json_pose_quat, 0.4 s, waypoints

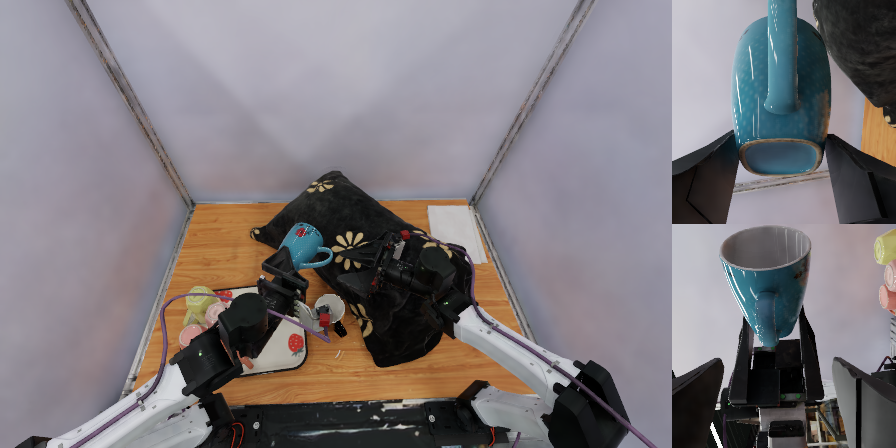R 267 -4 317, 46 89 -2, -17 7 -98, 79. L 268 124 335, 88 -45 -17, -15 8 -99, 63. Camera -66 33 891, 62 -3 -79, -4 -100 1
{"right": {"position": [0.267, -0.004, 0.317], "rotation": [0.693, -0.674, 0.233, -0.101], "gripper": 0.079}, "left": {"position": [0.268, 0.124, 0.335], "rotation": [0.338, -0.396, 0.654, -0.549], "gripper": 0.063}}

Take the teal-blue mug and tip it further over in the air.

{"right": {"gripper": 0.080}, "left": {"position": [0.268, 0.123, 0.330], "rotation": [0.335, -0.398, 0.659, -0.543], "gripper": 0.022}}
